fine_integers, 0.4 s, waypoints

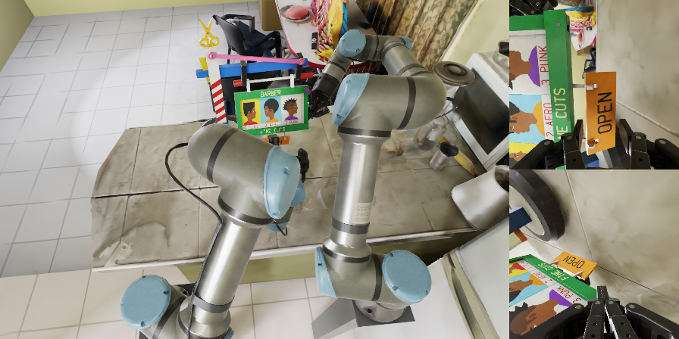R 590 -182 134, -58 56 -59, -17 -80 -58, 0. L 525 -49 97, 91 7 -40, -40 -1 -92, 51. Camera -155 49 945, 56 -3 -83, -9 -100 -3
59019,-18224,13409,-23482,-429,8419,0,52520,-4864,9703,-15360,14541,-9310,5144

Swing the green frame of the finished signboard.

59606,-18121,13217,-23585,-569,8015,1,50952,-4917,10393,-15360,14550,-9294,5138
